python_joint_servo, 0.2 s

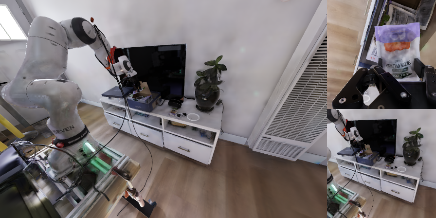R joints 27 37 -11 -98 -15 138 98, 676 163 716, 16 -23 -96, 93 37 7, 60. Camera -98 -589 1121, 72 44 -54, 48 -87 -7
arm.servo_j([0.473, 0.641, -0.194, -1.713, -0.253, 2.415, 1.711])
arm.gripper.move(0.060)

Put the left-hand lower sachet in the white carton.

arm.servo_j([0.529, 0.751, -0.214, -1.583, -0.260, 2.378, 1.833])
arm.gripper.move(0.019)
